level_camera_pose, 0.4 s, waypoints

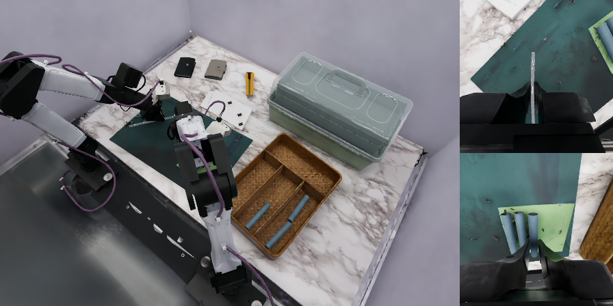R -98 799 453, 24 95 22, 72 -2 -69, 17. L -259 790 645, 70 69 18, 23 1 -97, 6. Camera 831, 0 85 52, 100 0 0
R476700363524595522572498431017 L435698411570569518523501403006

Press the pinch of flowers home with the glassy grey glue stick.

R475700364523595523572499431010 L433701409568572515523499403000
